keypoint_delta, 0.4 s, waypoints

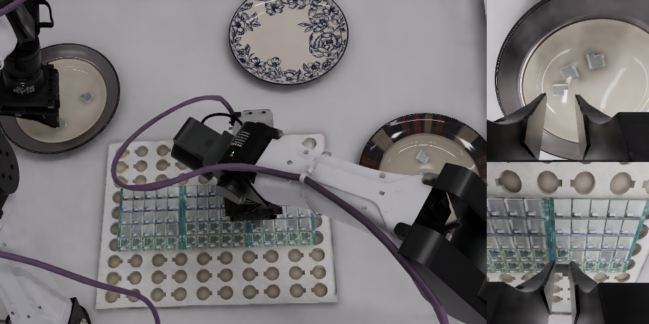R -43 797 227, 1 97 24, 100 -2 2, 17. L -404 808 418, -35 93 -10, -15 5 99, 32. Camera 854, -7 93 36, 100 8 0

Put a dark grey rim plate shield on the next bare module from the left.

R502517498501500501492502501 L498513494498500506501501497
